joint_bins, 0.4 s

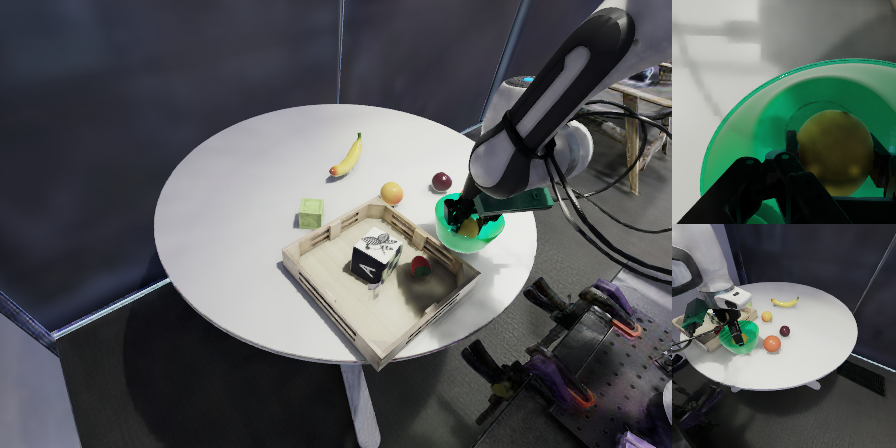R joints 1 27 -8 -140 12 167 15, 467 -81 41, 0 -2 -100, 51 86 -2, 50. Camera 234 499 593, 55 -45 -70, -62 -79 3

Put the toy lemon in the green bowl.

128 129 128 128 128 129 128 29
